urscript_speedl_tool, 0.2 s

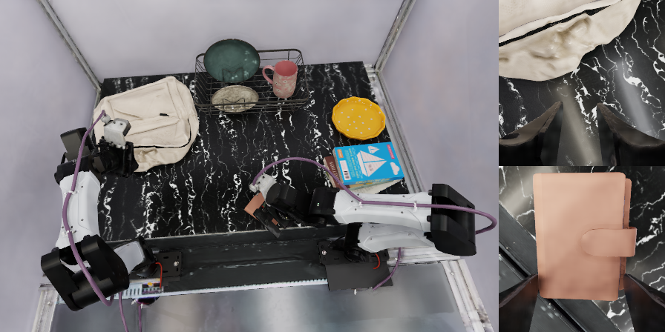R 58 872 304, -46 81 35, 59 0 80, 80. L -377 785 443, 20 70 68, 96 0 -29, 33. Camera 932, -2 88 48, 100 2 0

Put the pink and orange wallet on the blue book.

speedl(in_tool([-0.002, 0.002, 0.000, 0.00, 0.00, 0.00]), a=5) # right
rq_move(110) # right
speedl(in_tool([0.000, 0.000, 0.000, 0.00, 0.00, 0.00]), a=5) # left
rq_move(159) # left
